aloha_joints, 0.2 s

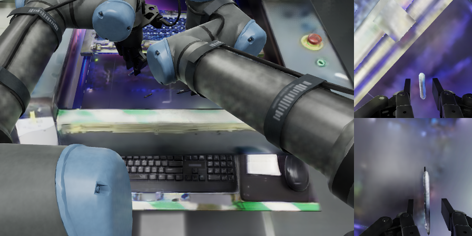R joints -74 -106 -98 -67 90 102, 588 -244 108, 0 1 -100, -100 -5 0, 38. L joints -108 -134 -53 -83 90 42, 703 -92 109, -1 1 -100, -87 -48 0, 30. Camera 141 -31 700, 50 -20 -84, -29 -95 5
[-1.882, -2.337, -0.930, -1.448, 1.575, 0.737, 0.34, -1.293, -1.843, -1.703, -1.165, 1.573, 1.777, 0.43]

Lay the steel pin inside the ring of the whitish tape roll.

[-1.881, -2.338, -0.934, -1.443, 1.574, 0.736, 0.34, -1.289, -1.847, -1.707, -1.158, 1.566, 1.773, 0.44]
